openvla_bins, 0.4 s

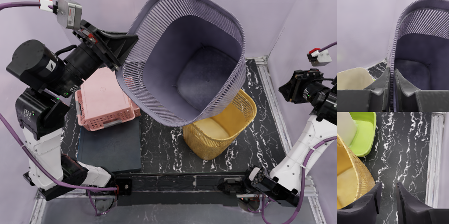R 397 -83 694, -16 -52 84, 99 -11 11, 22. L -85 -172 467, 67 -73 13, 66 52 -54, 7. Camera 951, -2 -51 -86

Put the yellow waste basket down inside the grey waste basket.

79 116 159 127 91 86 77 92 123 130 129 112 100 0
